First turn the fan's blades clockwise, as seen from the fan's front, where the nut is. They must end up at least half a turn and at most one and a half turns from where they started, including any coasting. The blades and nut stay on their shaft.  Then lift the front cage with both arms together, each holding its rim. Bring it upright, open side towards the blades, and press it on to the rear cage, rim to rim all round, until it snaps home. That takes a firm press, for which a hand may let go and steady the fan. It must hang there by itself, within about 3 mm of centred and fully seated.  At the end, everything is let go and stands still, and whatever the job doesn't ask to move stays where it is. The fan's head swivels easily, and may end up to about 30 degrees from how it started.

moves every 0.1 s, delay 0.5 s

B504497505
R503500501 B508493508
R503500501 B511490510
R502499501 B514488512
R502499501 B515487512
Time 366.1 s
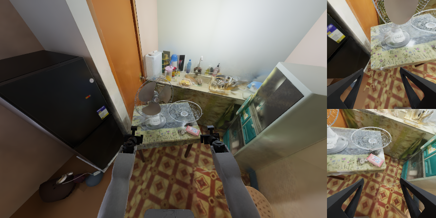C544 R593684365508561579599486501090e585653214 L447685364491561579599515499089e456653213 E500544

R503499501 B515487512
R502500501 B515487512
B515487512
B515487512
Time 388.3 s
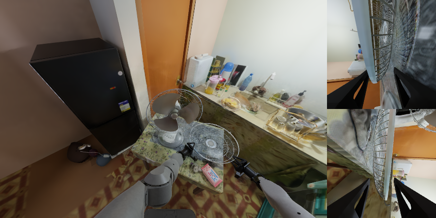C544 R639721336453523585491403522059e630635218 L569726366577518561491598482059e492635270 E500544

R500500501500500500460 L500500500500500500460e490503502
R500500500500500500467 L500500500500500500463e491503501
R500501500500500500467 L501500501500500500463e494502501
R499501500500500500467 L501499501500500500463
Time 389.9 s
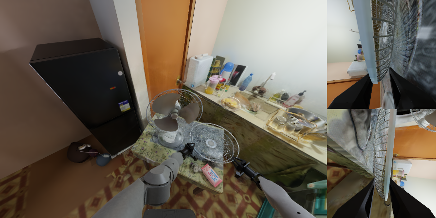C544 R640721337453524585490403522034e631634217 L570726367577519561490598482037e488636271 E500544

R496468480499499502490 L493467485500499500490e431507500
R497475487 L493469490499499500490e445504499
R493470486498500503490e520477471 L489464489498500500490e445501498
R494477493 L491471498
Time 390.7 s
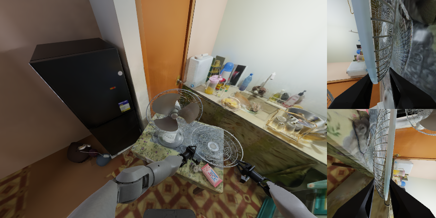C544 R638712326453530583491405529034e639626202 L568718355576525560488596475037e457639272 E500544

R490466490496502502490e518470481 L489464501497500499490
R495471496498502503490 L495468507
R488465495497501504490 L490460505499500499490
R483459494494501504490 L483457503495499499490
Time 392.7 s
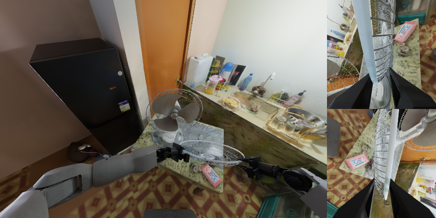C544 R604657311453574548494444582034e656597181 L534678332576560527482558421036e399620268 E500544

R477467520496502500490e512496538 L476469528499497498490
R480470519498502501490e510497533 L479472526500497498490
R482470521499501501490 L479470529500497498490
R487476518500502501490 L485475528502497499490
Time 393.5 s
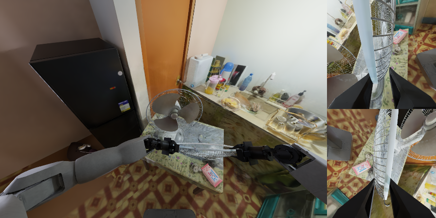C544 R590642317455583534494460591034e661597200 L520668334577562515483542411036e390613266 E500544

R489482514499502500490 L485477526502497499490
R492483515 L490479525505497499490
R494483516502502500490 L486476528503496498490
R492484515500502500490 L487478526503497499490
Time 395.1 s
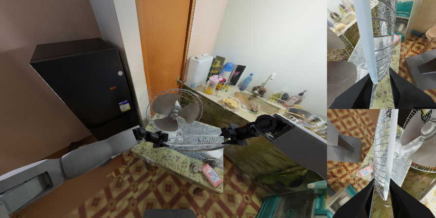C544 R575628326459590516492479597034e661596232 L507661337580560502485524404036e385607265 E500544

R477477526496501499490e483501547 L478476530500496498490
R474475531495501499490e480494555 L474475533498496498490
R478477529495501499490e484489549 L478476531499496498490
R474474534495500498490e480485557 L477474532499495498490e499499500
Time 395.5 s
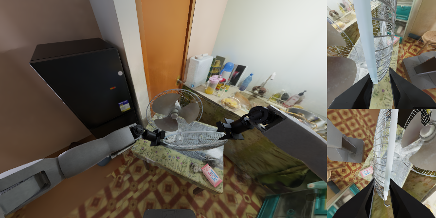C544 R570623331461592509491486599034e657600244 L503659339581558499486517402036e383605264 E500544

R470471537493500497490e475480564 L474473532497495497490
R472474534494500497490e478478558 L477476529498495498490
R470473539493500496490e474474563 L476478530497494499490
R467470542491499496490e469470568 L472476532496494499490
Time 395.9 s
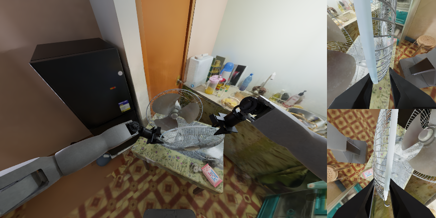C544 R564620336461592502491494599034e652600256 L497656341582557494486509401036e382604265 E500544

R469472539492500496490e471468561 L475475532498495499490
R467470544492499496490e467464564 L474474533498494499490
R465469545490499495490e463459566 L472474533496494499490
R469472542492499496490e467459558 L475476531498494499490
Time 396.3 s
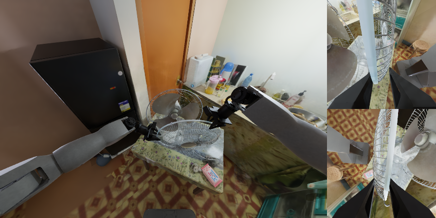C544 R558616342463593494491503600034e647596269 L491653344584553488487499401037e382604265 E500544

R469471546492499496490e466452558 L476475534498494500490
R472472545491500496490e466448554 L477475534497495500490
R474473544492500496490e467448550 L478475534498495500490
R480476536495500497490e475453539 L483478530500495500490
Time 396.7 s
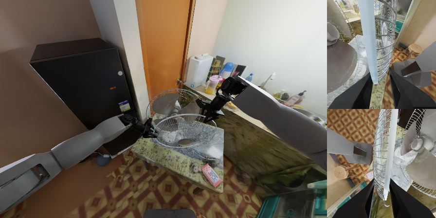C544 R551611350465592485490512599034e641590282 L485650348585550484488490401037e382602267 E500544

R484477533495500498490e477457533 L487479528501495501490
R488479529496501498490e480463527 L488480528501496501490
R489481524e483469521 L489480527502496502490
R491483519499501500490 L491481525503497502490
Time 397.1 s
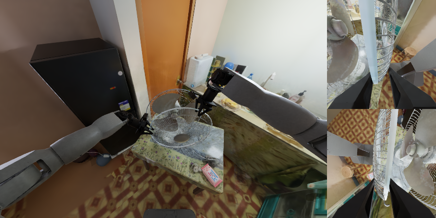C544 R544607359467592477489520597034e634580293 L479647353586547481489483402037e383601269 E500544

R494487514 L491484522503497502490
R494491510499502501490 L492487519503498502490
R493493508e496478507 L492489517503498502490
R493492509499502501490e496473507 L492488518503498502490
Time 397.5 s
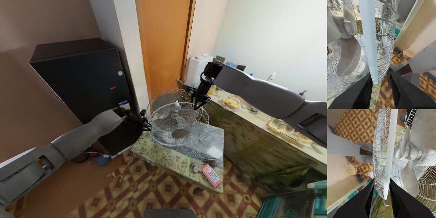C544 R541604367471591472488526596034e628571301 L477644357587546481491478403037e384600271 E500544

R494487511499502501490 L492486519503497502490
R496485508 L494484519504497502490
R495491504e498492502 L492487516504498503490
R496495502 L493491514504498503490
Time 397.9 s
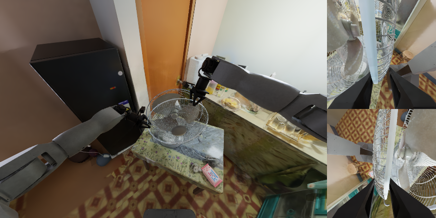C544 R540604370471591469488528595034e625565304 L476643359587545480491476403037e385600273 E500544

R496494502 L494491514504498502490
R497494502 L494491514505497502490
R497494502 L494490513505497502490
R497495501 L494493511503497502490
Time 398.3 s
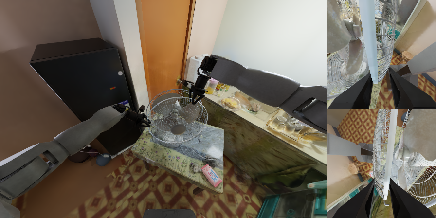C544 R540602372471590469488529595034e624561306 L476642361587545480491475404037e386600274 E500544

R497498499 L496497507502498501490
R498500499 L497500505
R498500499 L498500504
R498500499 L499500503
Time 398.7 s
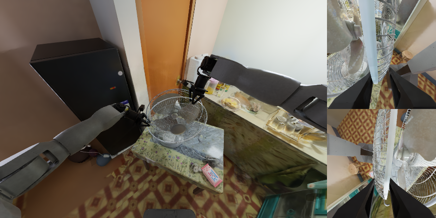C544 R540601373471591470488528595034e624560306 L475640362587546481491477403037e386600274 E500544

R498500498 L499500503
R498500498 L499501503
L500501502
hold
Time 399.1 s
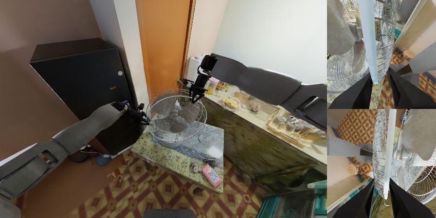C544 R540601373470591470489528595034e624560306 L475639363587547482492478403037e386600274 E500544

hold
R499499511501499500490 L499500512501499501490
R498498520502499500490 L499498521502498501490
R497497521503498500490 L499497523
R498497517e489481508 L500498518
R499499514e491479506 L500500514
R500496513 L501500511
R499495511 L501498509
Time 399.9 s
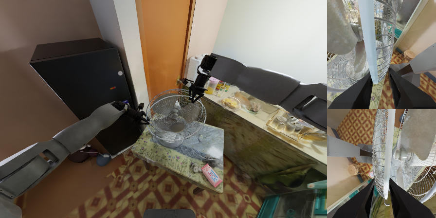C544 R539601378470591471489527596034e622558307 L474639368586548485494480402037e388600276 E500544

R499498508 L500499507
R500501507 L500501506
R500501508e494492503 L501501506
R500501508e493492504 L501502507
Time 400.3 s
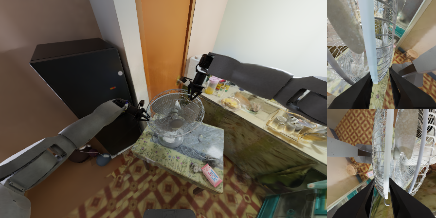C544 R539601383470591472490526596035e618555310 L474639374587548486495481402037e391600280 E500544

R500499506502497500490 L501502506
R501501504503497499490 L502502504
R503501503503497499490 L503502503
R503502503502497499490 L503502502
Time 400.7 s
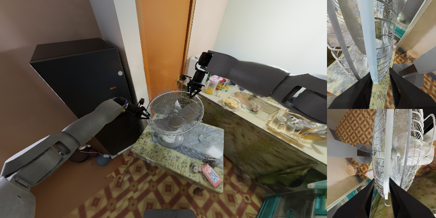C544 R538601386469590471491528596035e615553311 L473639376587547485494480402037e393600282 E500544

R503502502502497499490 L503502502
R502501502503497499490 L503502502
R503501502503497499490 L503502502
R503501502502498500490 L503502502
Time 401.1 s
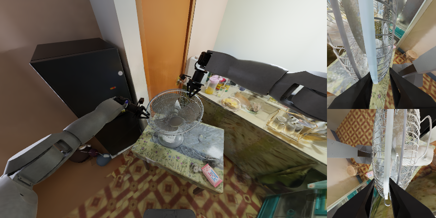C544 R538601386469590471491528596035e614552312 L473639377587547484494480402037e394600283 E500544

R502501502 L503502502
R502502502 L503502502
R502502501 L503502502
R502501501 L503502501
R501502501 L502502501
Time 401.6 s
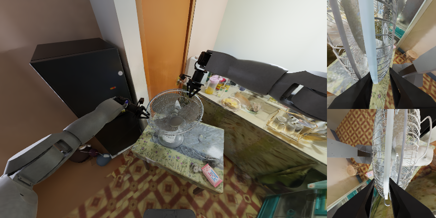C544 R538600387469591471490527596034e614552312 L473639377587547485494480402037e394600283 E500544

R501502501 L502503501
R501502501 L502503501
R501502501 L502502501
L502502501
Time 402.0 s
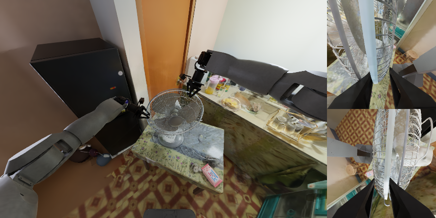C544 R538600387469591471489527596034e614552312 L473639377587548485494480402037e394600283 E500544

L502502501
L502502501501499500514
L501502501501499500506
L493498502
L488494495500504500500
L488493493500505500500
L488491493500506499500
L487492493499505499500
L488494492499505499500
L490495490499506499500
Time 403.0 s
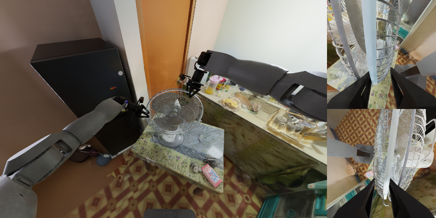C544 R537601386469591471488526596033e614552312 L472638380587549490499481402043e393599283 E500544

L491496489499506499500
L491495489499506499500
L491495489499506500500
L492496489499506500500
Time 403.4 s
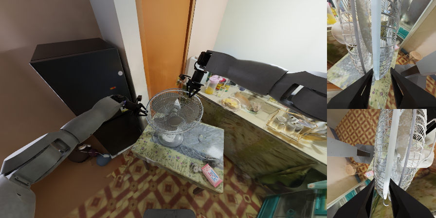C544 R537601386469591471488526596033e614552312 L469636382587548491500482402043e392598283 E500544

L495498489499507499500
L498499488499507499500
L499500488499506499500
L499500488499506499500
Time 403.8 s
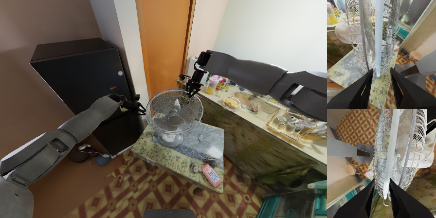C544 R537601386469591471488526596033e614552312 L466634382587549492501482402043e391597283 E500544

L499500487499506499500
L500501491500504500500
L500501495
L499500497
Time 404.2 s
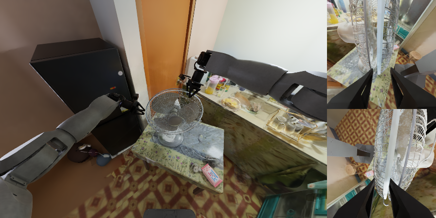C544 R537601386469591471488526596033e614552312 L464634383587549492501481402043e391597283 E500544

L499501498
hold
hold
hold
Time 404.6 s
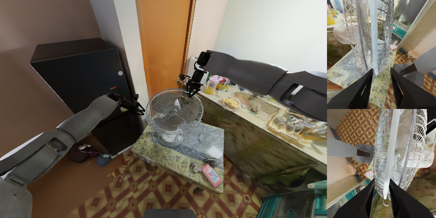C544 R537601386469591471488526596033e614552312 L464633380587548488497481402043e391597283 E500544

hold
hold
hold
L494514501500498494540
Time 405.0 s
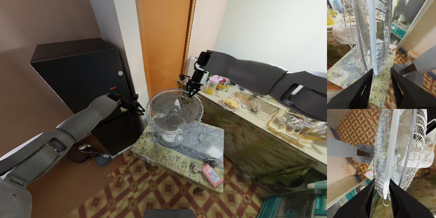C544 R537601386469591471488526596033e614552312 L464633380587548487496481402043e391597282 E500544

L489528501501496487540
L490528499499496491533
L493536496498496492513
L497532499500495487505
L502532504501494484500
L505540501500494485500
L515541499499495486500
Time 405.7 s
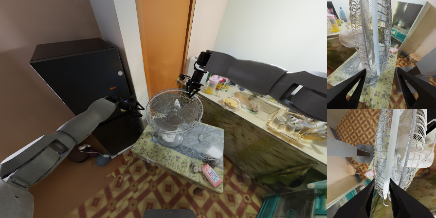C544 R537601386469591471488526596033e614552312 L460640381592538492498483401085e393601281 E500544

L521535499499495487500
L518524501500496490500
L518513501500498494500
L517504503
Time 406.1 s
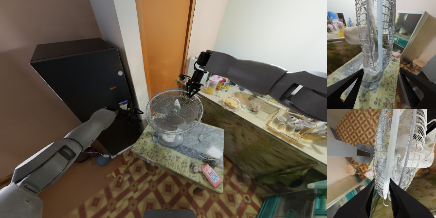C544 R537601386469591471488527596033e614552312 L459650382598520499502487401089e398609279 E500544

L514500504
L512500503
L511500502500499498500
L510501501
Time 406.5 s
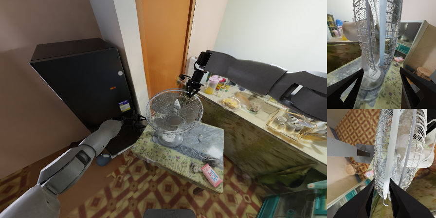C544 R537601386469591471488527596033e614552312 L467662381600506503504485401089e407618279 E500544

L510502501
L509501501
L509502501
L507501501
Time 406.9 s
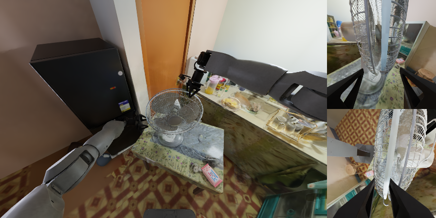C544 R537601386469591471488527596033e614552312 L470662382600506504505485401089e410619279 E500544

L504501500
L502501500
hold
hold
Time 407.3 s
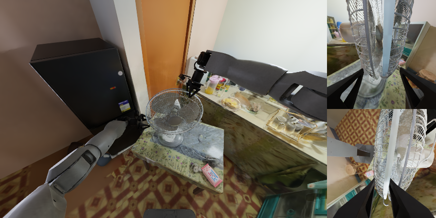C544 R537601386469591471488527596033e614552312 L473662383600505505505486401089e411619280 E500544

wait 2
L501501500500500499460
L501501500500500499460
L501500498500501500460
L501500499500501500460
L500500500500500500460
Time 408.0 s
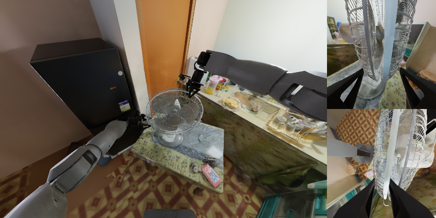C544 R537601386469591471488527596033e614552312 L474662383600504505506486401089e411620280 E500544

L500500499500500500460
hold
hold
hold
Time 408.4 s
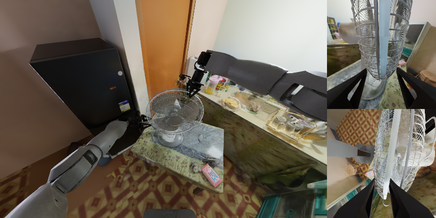C544 R538600386469591471489527596033e614552312 L474662383600504505506486401073e412620280 E500544

hold
R500500500500499500514
R500499500500499500506
R503491503
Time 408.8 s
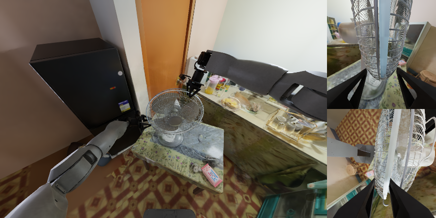C544 R538600386469591471489527596033e614552312 L474662383600504506506486401073e412620280 E500544

R507482503498502499500
R509472506
R509466505
R504476499497500500500
R499490495497500500500
R496499492495500501500
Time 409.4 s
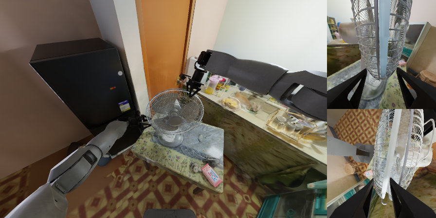C544 R539599388470591473487525596039e614550312 L474662383600504506506486401073e412620280 E500544

R497502492495500500500
R497501491495500500500
R497499492495500501500
R498500495
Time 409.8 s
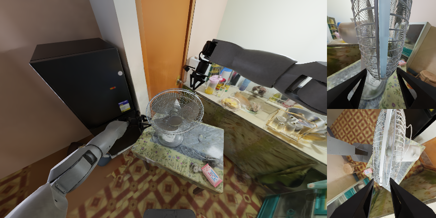C544 R542589392470592476489521597038e614546312 L474662383600504506506486401073e411620280 E500544

R499501497
R499501498
hold
hold
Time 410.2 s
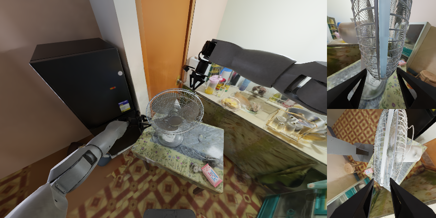C544 R542590391470592473488524596038e613546312 L474662383600504506506486401073e411620280 E500544

hold
hold
hold
R513508502501501503540
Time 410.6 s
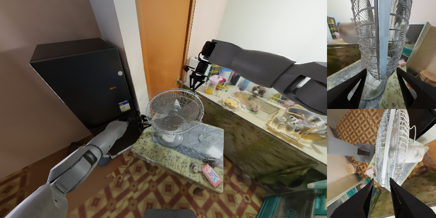C544 R542590390470591472488525596038e613547312 L474662383600504506506486401073e411620280 E500544

R525515503502503507540
R536522504503505509537
R533518503501504505518
R529520502501503505507
R522521503502503508500
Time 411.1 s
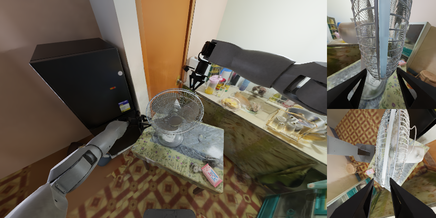C544 R541590390467590472487525596063e616549311 L474662383600504506506486401073e411620280 E500544

R524524502503503510500
R521521500501503505500
R521526499500503504500e515510489
R517528500502503507500e514513488
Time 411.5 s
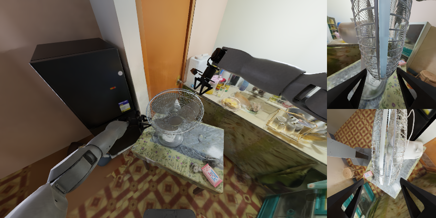C544 R554597392458588476491522597089e623554307 L474662383600504505506486401073e412620280 E500544

R516527501503503508500
R515524499501502505500
R508522498500502502500
R497518499
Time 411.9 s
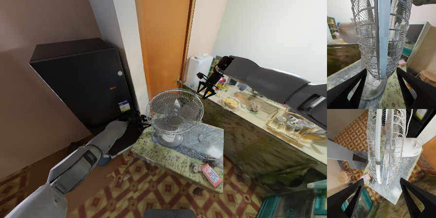C544 R560607392447583480493519598089e629561302 L474662383600504506506486401073e411620280 E500544

R493514499501500502500
R494511498
R495511498
R496509499
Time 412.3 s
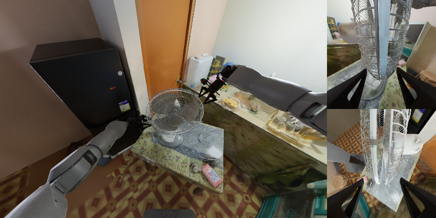C544 R564615392442579483494517598089e632565300 L474662383600504506506486401073e411620280 E500544

R496508499501500501500
R495507500
R496508499
R495509499
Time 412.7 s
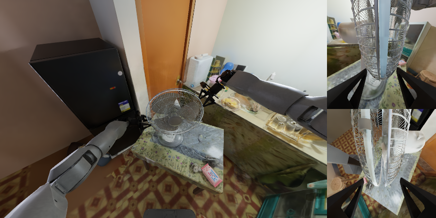C544 R563620392440579483495517598089e632567299 L474662383600504506506486401073e411620280 E500544

R495509499
R495508499
R495508499
R495508499
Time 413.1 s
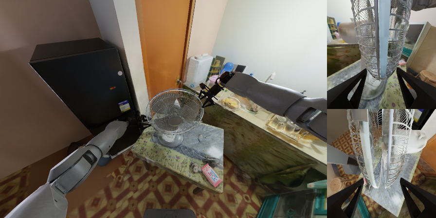C544 R562621392440578484495517598090e632568299 L474662383600504505506486401073e411620280 E500544

R495508499
R495508499
R496508500
R496508499
R495508499
R495509499
R496508499
R495508499
R495509499
R495508499501500500460
R495509499501500500460
R495509501502501500460 L501500500501500500460
R495509498501500500460 L501500500500500500460
R495509499501499500460 L501500500500500500460
R495509499501499499460
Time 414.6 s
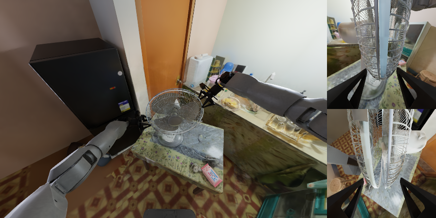C544 R562621391439578483495517598080e632568299 L474662383600504506506485401074e411620280 E500544

R495509499
R495508499
R495508499
R495508499
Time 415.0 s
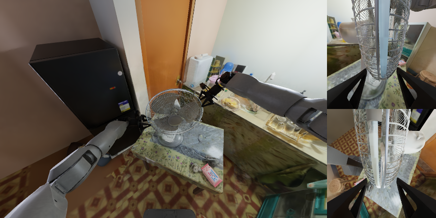C544 R562621392439578485496516599072e632568298 L473662383600504506506485401073e411620280 E500544

R495508499
R495508499
R495508499
R495508499
R495508499
R495508499
R495508499
R495508498
R495508499
R495508499501500500519 L500500500500500500517
R495507499501500500519 L499500500500500500517
R499502500500499500517 L492500500500500500515
R503493497 L482501500
R514476504 L470501500
R524465509 L462501500
R527461509 L458501501
